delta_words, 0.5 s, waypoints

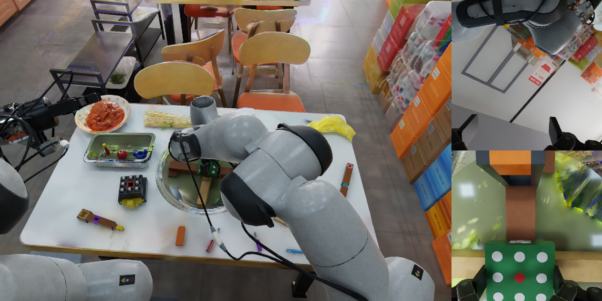R -69 950 687, 1 100 1, -14 1 -99, 79. L -317 490 575, 90 -5 42, -32 59 74, 89. Camera 952, 0 78 63, 100 0 0

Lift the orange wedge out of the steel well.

R left 4 up 24 tipaway 0 open 11 L right 22 down 50 near 24 tipaway 11 cw 17 tipleft 5 open 1
